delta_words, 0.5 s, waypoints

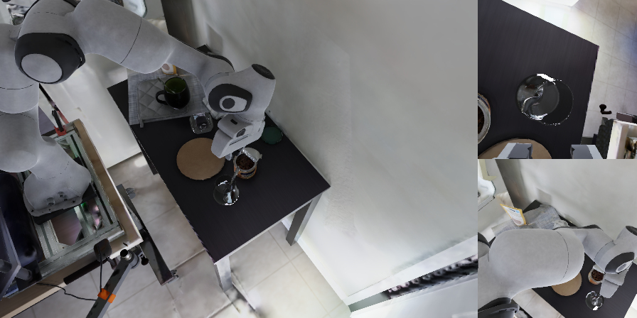R -19 875 523, -29 90 -33, -63 -44 -64, 24. Camera 1097, 0 87 50, 100 0 0

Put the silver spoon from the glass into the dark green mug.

R right 19 down 29 away 1 tipaway 2 tipleft 1 open 2
